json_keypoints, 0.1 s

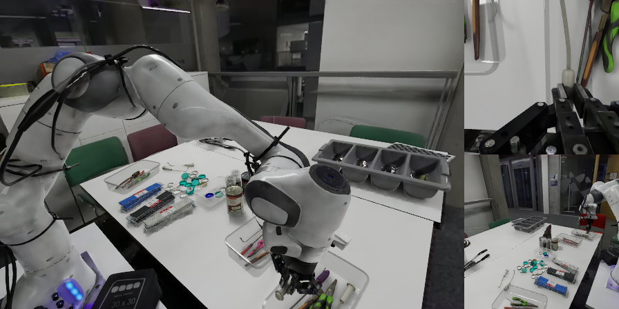R 367 -496 94, 1 20 -98, -10 -97 -20, 14. Camera 27 -674 627, 65 64 -41, 68 -73 -7
{"arm": {"points": [366.3, -520.0, 211.9, 369.0, -479.0, 97.9, 365.7, -512.1, 91.0]}}

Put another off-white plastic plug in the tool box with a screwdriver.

{"arm": {"points": [372.5, -524.0, 186.1, 376.4, -491.5, 70.1, 374.1, -511.4, 66.3]}}
